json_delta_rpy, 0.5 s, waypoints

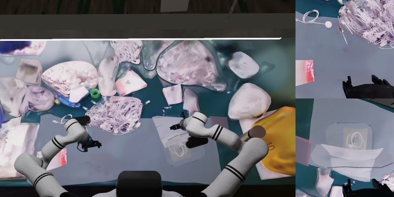R 387 -208 205, 28 8 -96, -29 96 -1, 64. L 299 259 126, 0 0 -100, 14 -99 0, 63. Camera 24 -42 1283, 44 0 -90, -1 -100 0

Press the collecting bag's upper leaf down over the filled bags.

{"right": {"position": {"x": 7.5, "y": 4.4, "z": -63.5}, "rotation": {"roll": 0.9, "pitch": -1.9, "yaw": 0.3}, "grip": 1.00}, "left": {"position": {"x": 0.0, "y": -0.1, "z": 0.0}, "rotation": {"roll": -0.1, "pitch": 0.0, "yaw": -0.1}, "grip": 1.00}}
